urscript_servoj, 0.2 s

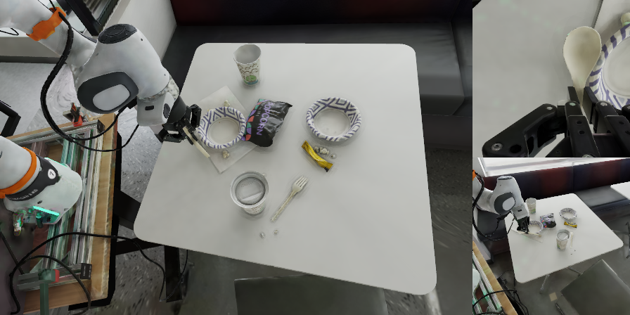R joints 51 9 -39 -157 -7 169 77, 407 69 85, 9 -10 -99, 84 54 2, 12. Camera 587 -370 733, -8 47 -88, 97 -14 -17
servoj([0.8935, 0.1600, -0.6746, -2.7344, -0.1302, 2.9459, 1.3427])
rq_move(221)

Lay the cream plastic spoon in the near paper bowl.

servoj([1.0265, 0.2920, -0.7445, -2.5736, -0.1718, 2.8283, 1.6197])
rq_move(254)
